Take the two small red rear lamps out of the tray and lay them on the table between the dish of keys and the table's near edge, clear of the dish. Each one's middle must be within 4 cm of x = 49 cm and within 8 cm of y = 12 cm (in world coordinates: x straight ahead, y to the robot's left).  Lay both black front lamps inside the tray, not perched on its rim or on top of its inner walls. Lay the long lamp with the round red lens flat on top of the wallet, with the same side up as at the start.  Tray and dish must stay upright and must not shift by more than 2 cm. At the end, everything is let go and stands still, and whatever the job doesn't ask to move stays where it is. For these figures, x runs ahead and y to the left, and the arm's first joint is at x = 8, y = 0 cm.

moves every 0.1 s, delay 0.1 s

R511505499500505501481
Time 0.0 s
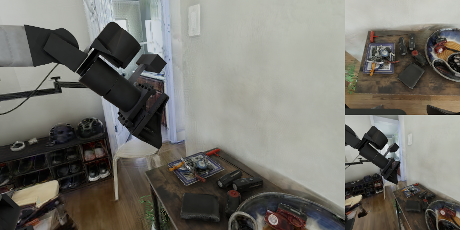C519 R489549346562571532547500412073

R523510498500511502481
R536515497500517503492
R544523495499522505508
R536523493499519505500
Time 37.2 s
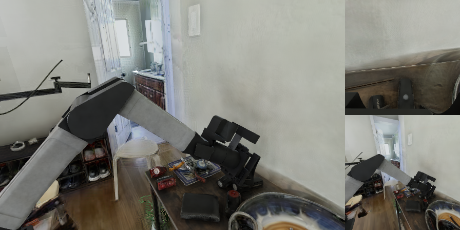C519 R557600370579555528534499406050

R504514499
R504515499
R504514499
R502512498
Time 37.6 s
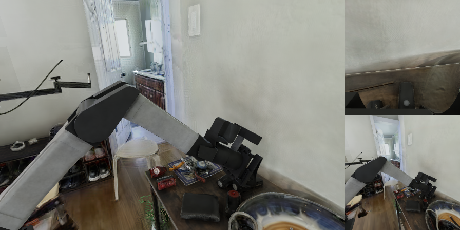C519 R559602371579554528534499406050

R500510497
R498509496
R498509496
R498509496
R498509496
R497509497
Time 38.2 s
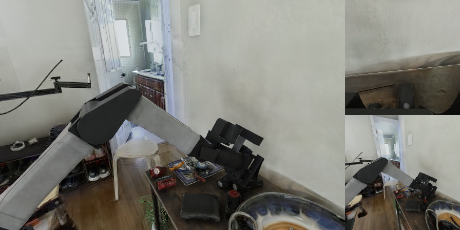C519 R560602371579554528534499406050

R497507497
R497505499
R497504499
R497503499
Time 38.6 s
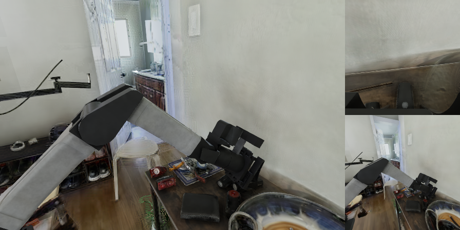C519 R560604370579555528534499406050

R498502500
R498502500
hold
hold
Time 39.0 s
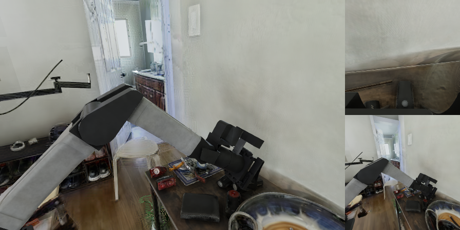C519 R559604370578556528534499406050

hold
R500500500501500500460
R499500500501500500460
R499500500501500500464
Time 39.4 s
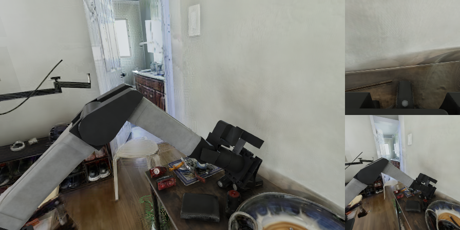C519 R559604370578556528534499406032

R500500499500500500473
R500500499500500500473
R500500499500500500473
R502482500501502500490
R504464501501503500490
R508441502501504501490
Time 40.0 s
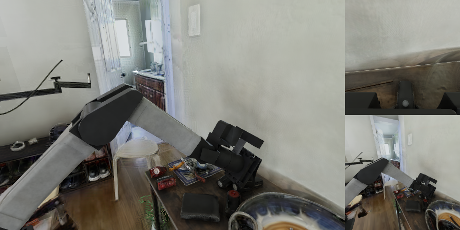C519 R559604370578557528534499406028

R511418504501506500490
R512422504502506497490
R512418497503511495490
R508421487503517497490
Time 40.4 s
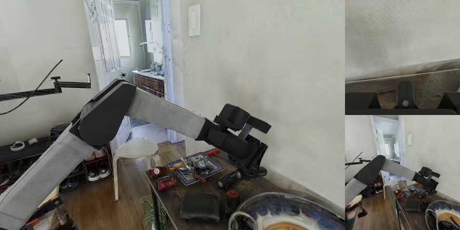C519 R562593371576560526533500406028

R506430477504523497490
R508435472505527494490
R506452465505530494490
R506461460505532494490
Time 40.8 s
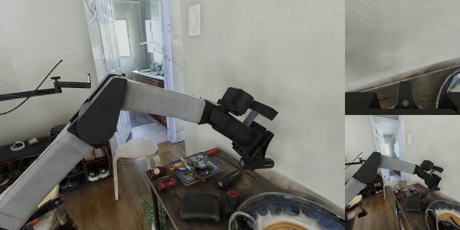C519 R564584367578561514517501401028

R508462458505533491490
R509462458505533489490
R508464458505533488490
R506469458505533489490
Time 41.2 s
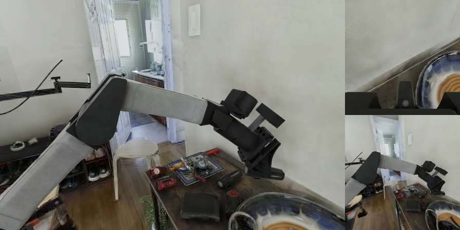C519 R565584356579561493490501401028

R506475458504533489490
R507481457504533490490
R512490458503531490490
R517499459502530490490
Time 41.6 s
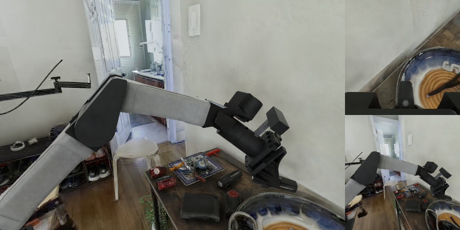C519 R566583345577558472464504407028

R517504466502525491490
R517515473500520493490
R518517479500515494490
R521513485500511493490
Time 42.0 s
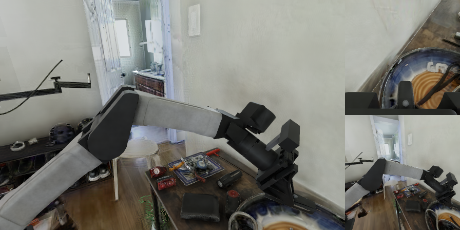C519 R571590336572555457446506416028

R519507487500509492490
R516498489500508492490
R517492491500507491490
R518488494500507491490
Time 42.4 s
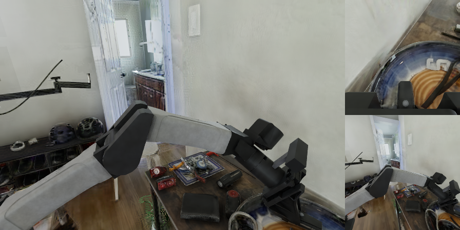C519 R574599332569555454442505419028

R517488495500506491490
R513490494500506492490
R509494493500506494490
R510494493500506494490
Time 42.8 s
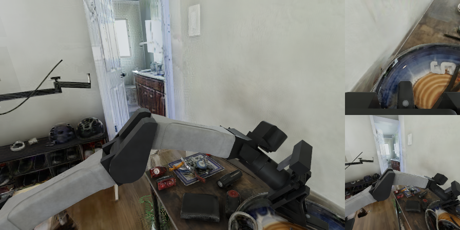C519 R577600332570553453441507420028

R511495493500505494490
R509497493500505495490
R506497494500504496490
R504497496500504497490
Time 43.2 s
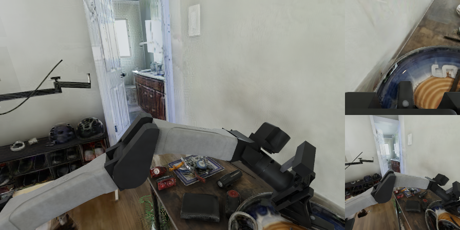C519 R580600331571551451439509421028

R502498497500503497490
R502498497500503497490
R502498497500503497490
R502498497500503497490
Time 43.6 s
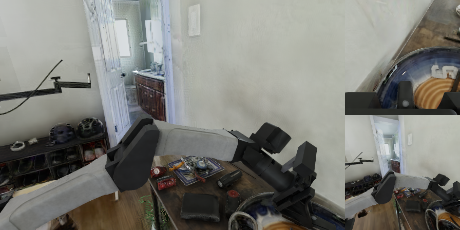C519 R580600331571551451439509421028

R502498497500503497490
R502498497500503498490
R502498498500502498490
R502498498
R502497500
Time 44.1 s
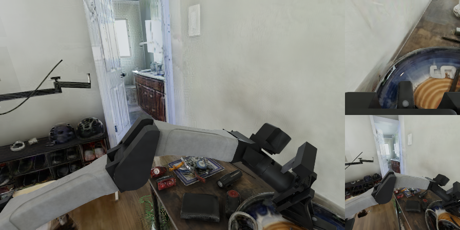C519 R580600330570550449437509422028

R502497500
R502498500
R502498500
R502498500
R501498501
R501498501
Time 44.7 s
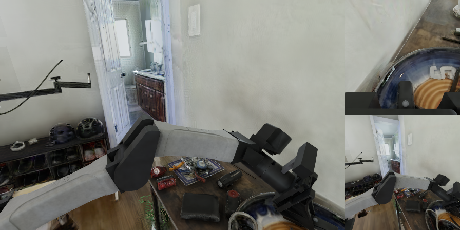C519 R580600330570550449437510423028

R501498501
R501498501
R501498501
R501498501500500500515
R501498501500500500515
R500498501500500500514
R497500500
R496502500
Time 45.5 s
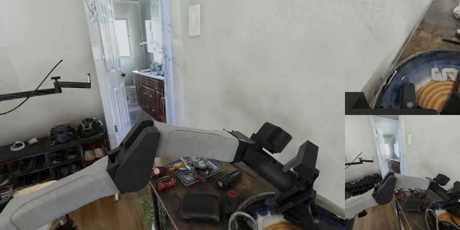C519 R581599330571549449437511423043

R497503500
R497503500
R497502500
R490486503500497502500
R484470507500494503500
R477452515501487504500
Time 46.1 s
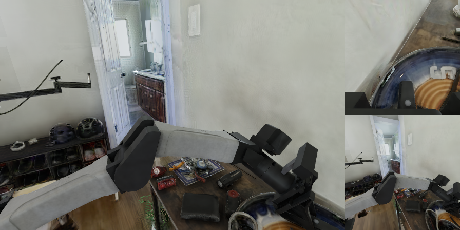C519 R579602329569551449437508423042

R480425525504481500500
R489430523504483497518
R492439530504479496518
R489458536504476499508
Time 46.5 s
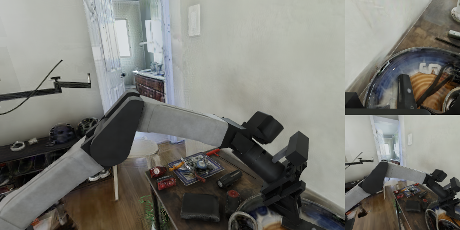C519 R571590330571555456444505417057

R479478539502471504500
R478484541502469505500
R479482542502468504500
R483477543503468501500
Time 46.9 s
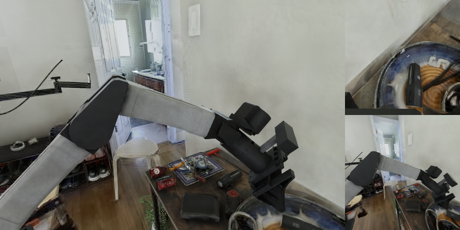C519 R564590338573562472462503408059

R484473543503468500500
R483473543502468500500
R482474543502468500500
R480477542501468500500
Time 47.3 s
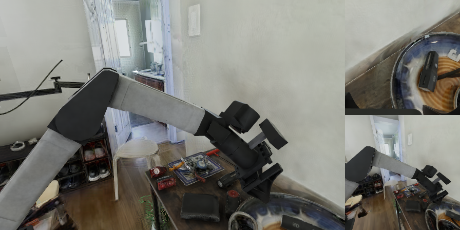C519 R557591346573568491486502401059

R478479541500468501500
R478479540500468501500
R477480540499468501500
R474481538499468502500
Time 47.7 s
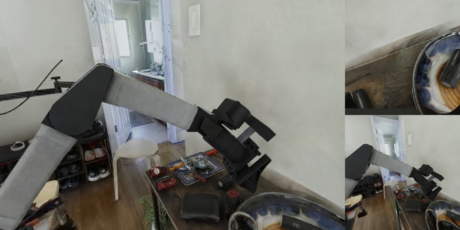C519 R551591356569571509512502401059

R478482528499475501500
R477485525498477502500
R478487522498478502500
R478487521498479502500
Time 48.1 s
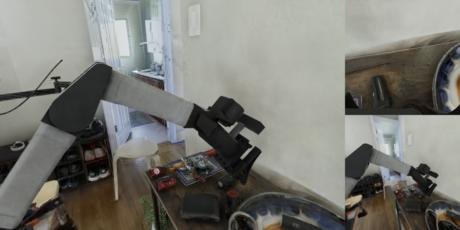C519 R546591364564574522532501405059

R483485517499483500500
R486487516499484500500
R488489514500485500500
R489491513500486500500
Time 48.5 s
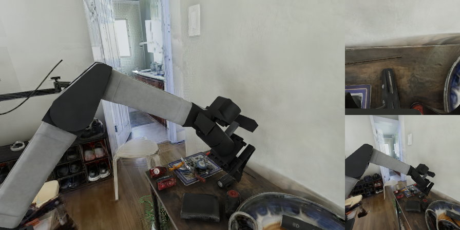C519 R543592367559576528543500410059

R490492513500487500500
R490494514499487500500
R490496514499487501500
R490498514499487501500
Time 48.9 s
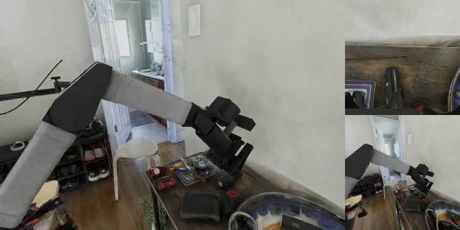C519 R542593369557576532549499413059

R492497512500489501500
R494497510500491500500
R495496509500493500500
R496496509500493500500
